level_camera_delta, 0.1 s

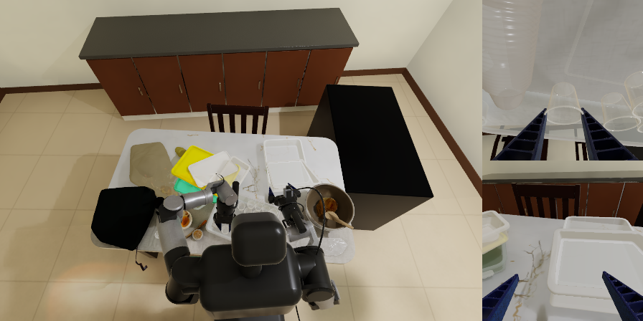R 205 1157 542, -23 25 94, 97 2 23, 103. L -87 1288 345, -4 93 -35, 100 1 -10, 43. Camera 1330, 0 85 52, 100 0 0

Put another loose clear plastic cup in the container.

L500500500500500500505
